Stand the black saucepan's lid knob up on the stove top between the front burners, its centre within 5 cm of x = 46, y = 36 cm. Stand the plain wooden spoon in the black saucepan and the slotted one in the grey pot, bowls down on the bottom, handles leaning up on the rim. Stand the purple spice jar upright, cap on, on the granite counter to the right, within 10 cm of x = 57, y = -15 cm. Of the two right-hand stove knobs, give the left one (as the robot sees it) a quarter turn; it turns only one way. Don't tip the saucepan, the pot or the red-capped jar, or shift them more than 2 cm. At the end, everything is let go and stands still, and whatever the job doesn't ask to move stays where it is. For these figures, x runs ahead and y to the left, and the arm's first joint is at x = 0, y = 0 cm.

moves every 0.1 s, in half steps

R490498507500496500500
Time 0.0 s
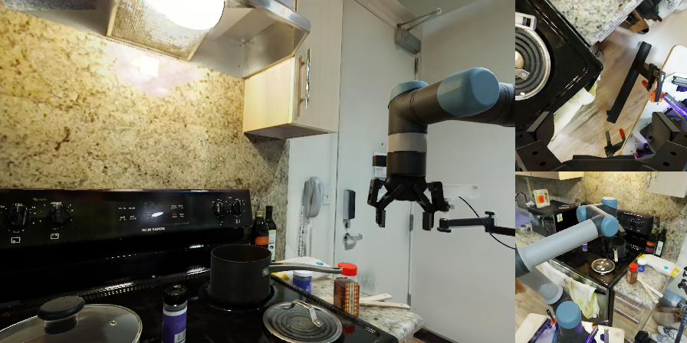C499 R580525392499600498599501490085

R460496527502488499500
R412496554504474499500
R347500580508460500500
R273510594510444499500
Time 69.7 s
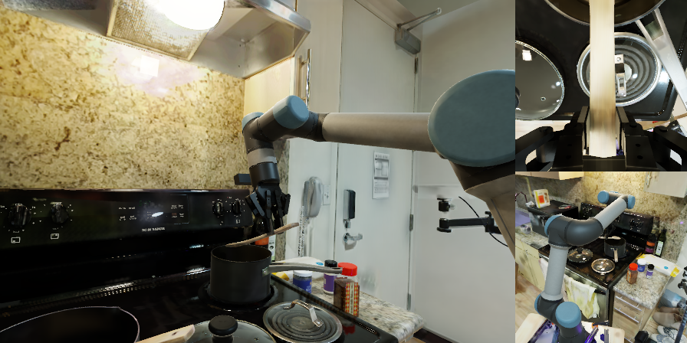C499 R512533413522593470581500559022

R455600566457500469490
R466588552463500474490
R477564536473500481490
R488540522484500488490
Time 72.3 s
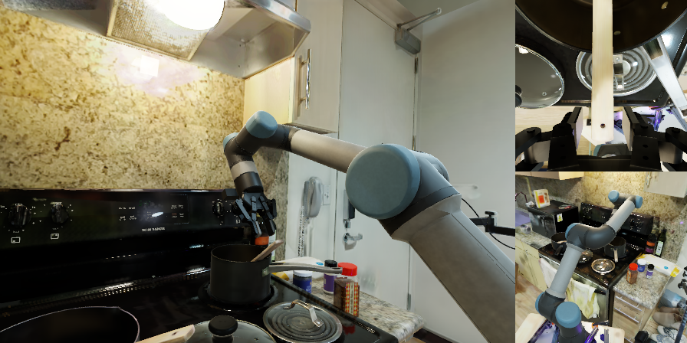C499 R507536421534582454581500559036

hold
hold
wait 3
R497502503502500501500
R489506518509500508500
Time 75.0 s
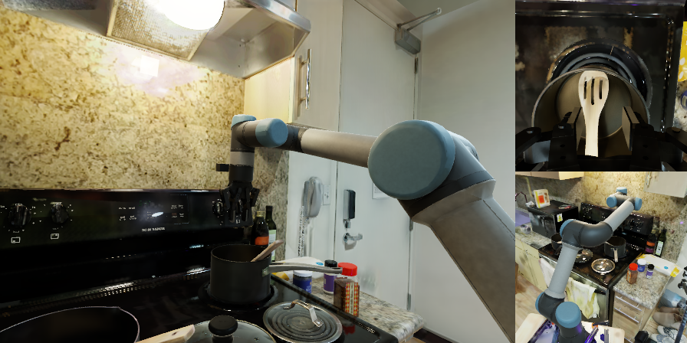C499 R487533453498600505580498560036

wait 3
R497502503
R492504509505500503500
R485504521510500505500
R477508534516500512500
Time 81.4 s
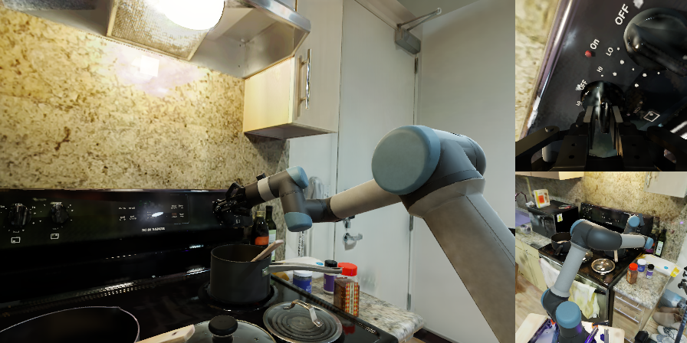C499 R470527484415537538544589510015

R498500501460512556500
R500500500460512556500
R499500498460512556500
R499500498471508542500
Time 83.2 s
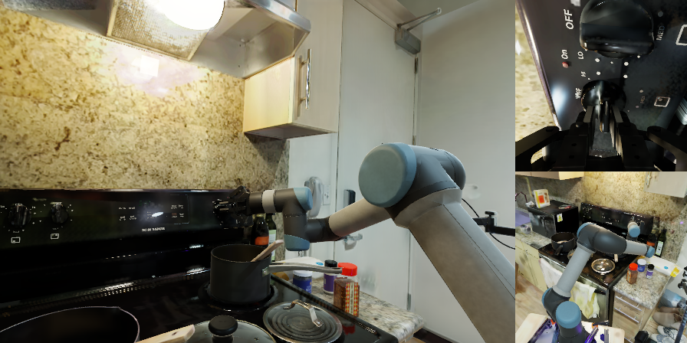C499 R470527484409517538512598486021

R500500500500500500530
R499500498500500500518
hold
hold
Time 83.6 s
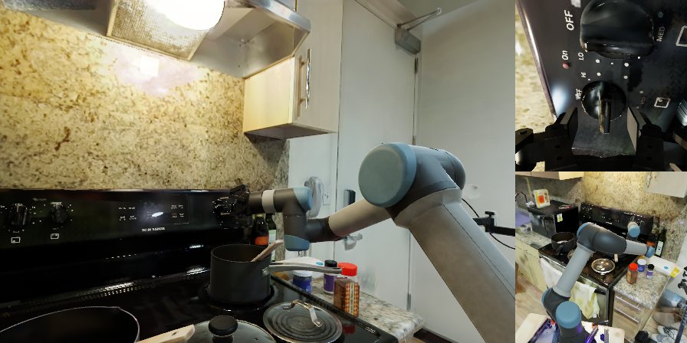C499 R470527484409517539512598486045

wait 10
R519494488
R562482456
R602474423
R614474413
R592480430
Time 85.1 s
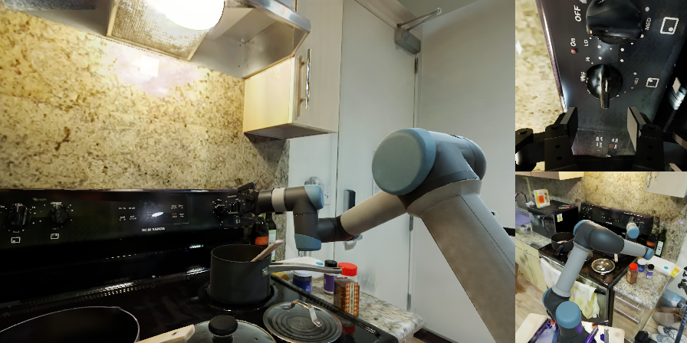C499 R479524477409517538512598485045

R563488454
R536494474
R518498490
R510500497
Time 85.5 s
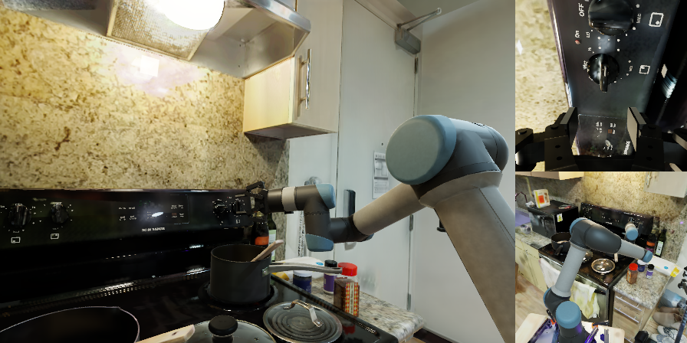C499 R485523472409517538512598485045

R504500501
hold
hold
hold
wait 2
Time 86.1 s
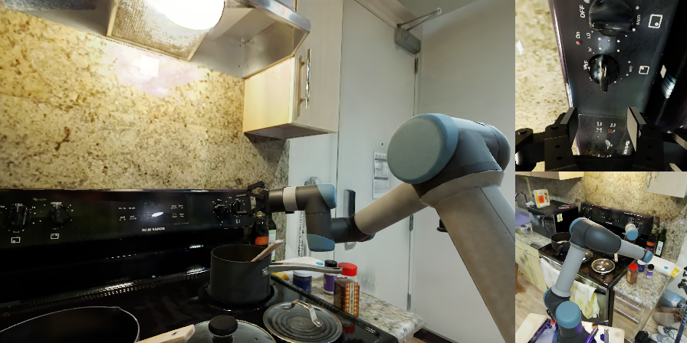C499 R486523472409517539512598486045

hold
R499504502
R499504502
R498506501
R500504500
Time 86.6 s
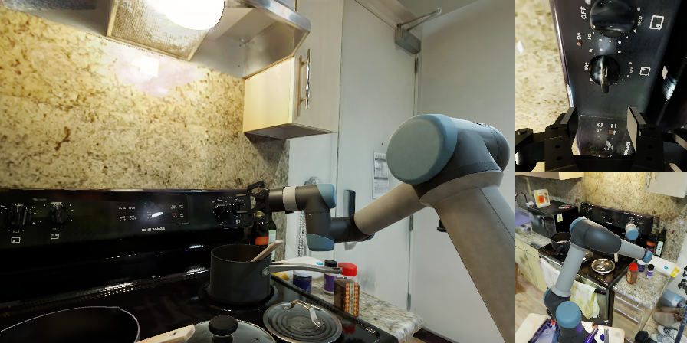C499 R486523473409516539512598486045

hold
hold
hold
hold
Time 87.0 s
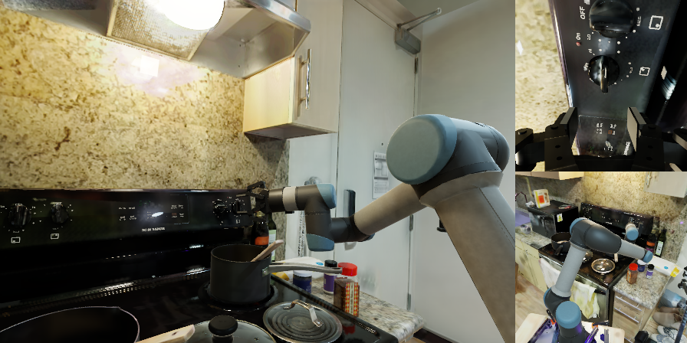C499 R486523473409517539512598486045

hold
hold
hold
hold
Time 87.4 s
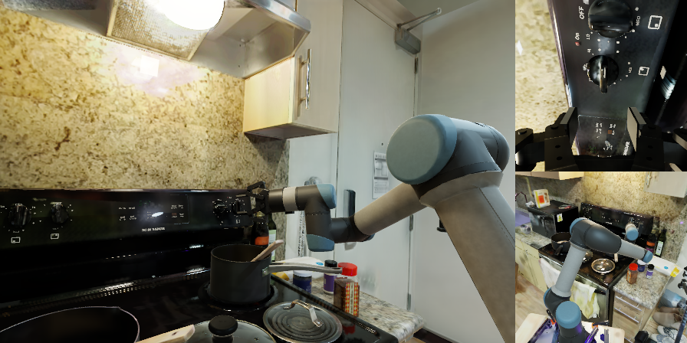C499 R486523472409517539512598486045

hold
hold
hold
hold
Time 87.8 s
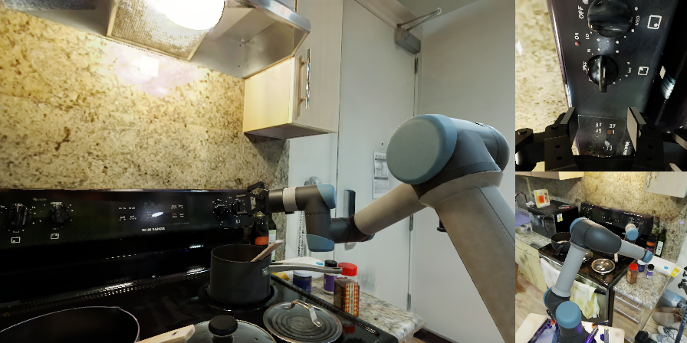C499 R486523472409517538512598485045

done
